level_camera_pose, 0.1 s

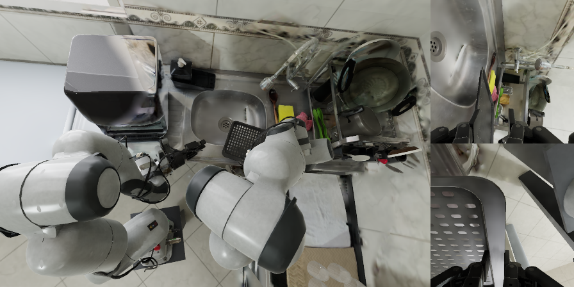R 252 905 156, -53 85 -1, -33 -22 -92, 22. L 15 879 237, 83 14 54, 6 -98 17, 40. Camera 1014, 8 96 26, 100 -8 0
R563726289447585499467478408022 L504720309583514554506402517040

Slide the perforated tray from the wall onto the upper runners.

R550725302446584502465479409000 L509725311584514553506401516040
